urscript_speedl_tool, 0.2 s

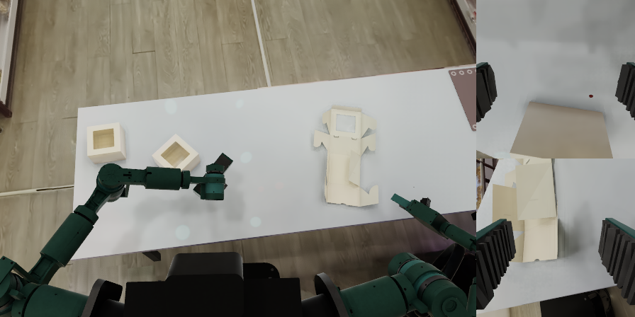R 548 1273 376, -48 58 66, 67 73 -15, 56. L -94 1301 461, -10 97 22, -60 12 -79, 80. Camera 1385, 0 92 39, 100 0 0

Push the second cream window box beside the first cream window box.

speedl(in_tool([-0.019, 0.003, 0.043, 0.00, 0.00, 0.00]), a=5) # right
rq_move(94) # right
speedl(in_tool([-0.040, 0.002, 0.050, 0.01, -0.03, -0.04]), a=5) # left
rq_move(0) # left
